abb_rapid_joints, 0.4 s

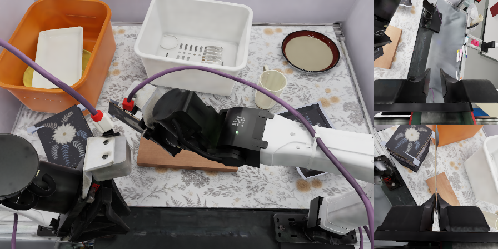R joints 73 86 74 -25 14 1, 163 87 227, 46 67 -59, 87 -47 14, 3. L joints -103 49 82 -69 -7 -30, -41 111 343, -4 -81 -59, -92 -20 33, 26. Camera -118 8 775, 48 2 -88, 3 -100 -1
T_ROB_R: MoveAbsJ [72.6,85.6,73.5,-25.1,13.7,0.8], vmax, fine, tool0;
T_ROB_R: g_MoveTo 2.8;
T_ROB_L: MoveAbsJ [-102.7,48.6,82.2,-69.4,-7.4,-30.4], vmax, fine, tool0;
T_ROB_L: g_MoveTo 25.8;

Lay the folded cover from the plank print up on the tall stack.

T_ROB_R: MoveAbsJ [62.6,101.7,96.4,-27.4,-18.1,34.7], vmax, fine, tool0;
T_ROB_R: g_MoveTo 0.0;
T_ROB_L: g_MoveTo 26.2;
